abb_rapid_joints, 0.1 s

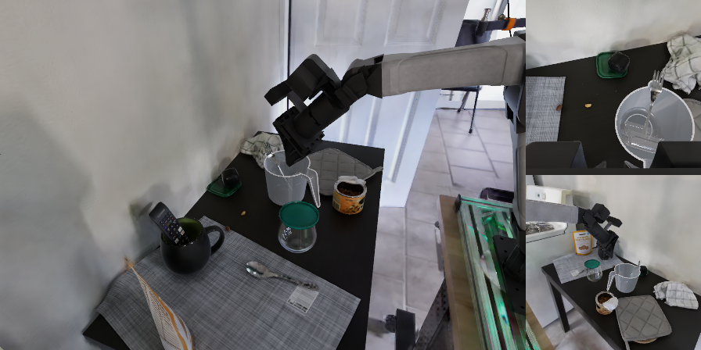R joints 1 112 100 -37 12 9, 496 -19 186, 65 -20 -74, -24 -97 5, 20. Camera 317 551 558, 34 -75 -57, -92 -39 -3
MoveAbsJ [1.3,111.7,100.0,-37.3,12.4,9.1], vmax, fine, tool0;
g_MoveTo 19.5;

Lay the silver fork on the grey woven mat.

MoveAbsJ [-3.4,112.5,98.4,-31.5,8.0,4.7], vmax, fine, tool0;
g_MoveTo 20.3;
